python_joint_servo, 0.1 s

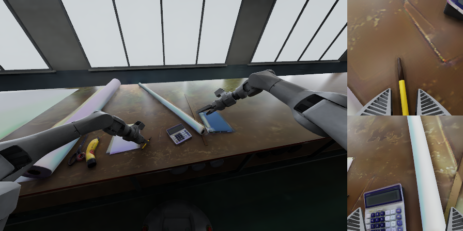R joints 22 -47 -61 -60 62 -66 42, 685 -193 199, 31 60 -74, 46 -77 -44, 119. L joints 14 67 49 -109 -79 58 11, 553 240 18, 41 -23 -88, -49 -87 0, 35. Base. Camera 53 27 639, 81 0 -59, 0 -100 0
right.servo_j([0.392, -0.813, -1.068, -1.047, 1.077, -1.152, 0.733])
right.gripper.move(0.119)
left.servo_j([0.246, 1.170, 0.853, -1.899, -1.375, 1.007, 0.190])
left.gripper.move(0.035)
base.move(0.000, 0.000, 0.000)

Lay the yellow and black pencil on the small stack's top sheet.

left.servo_j([0.248, 1.164, 0.857, -1.891, -1.367, 1.003, 0.186])
left.gripper.move(0.036)
